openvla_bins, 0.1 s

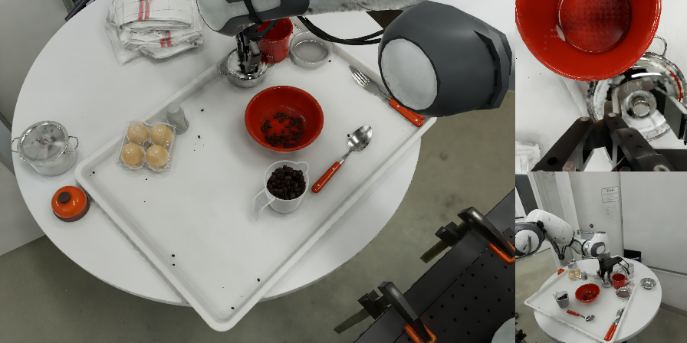R -25 -249 989, 0 46 89, 35 83 -43, 42. Camera 828, 0 -46 -89

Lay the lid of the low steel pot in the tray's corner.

128 128 129 128 128 128 127
